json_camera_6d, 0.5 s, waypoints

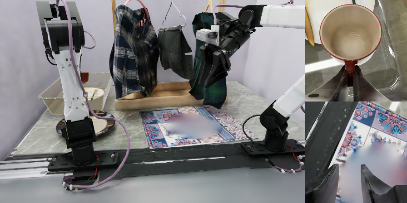R 169 -69 687, -71 70 -8, -54 -46 71, 28. L -337 -115 961, 10 18 98, 99 6 -11, 7. Camera 439, 0 -92 -39
{"right": {"position": [0.169, -0.069, 0.687], "rotation": [-0.459, -0.548, -0.699, -0.535, -0.458, 0.710], "gripper": 0.028}, "left": {"position": [-0.337, -0.115, 0.961], "rotation": [0.079, -0.982, 0.171, 0.992, 0.060, -0.114], "gripper": 0.007}}

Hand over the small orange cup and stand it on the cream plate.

{"right": {"position": [0.169, -0.068, 0.687], "rotation": [-0.459, -0.548, -0.699, -0.536, -0.457, 0.710], "gripper": 0.028}, "left": {"position": [-0.360, -0.126, 1.036], "rotation": [0.012, -0.997, 0.072, 0.998, 0.017, 0.065], "gripper": 0.000}}
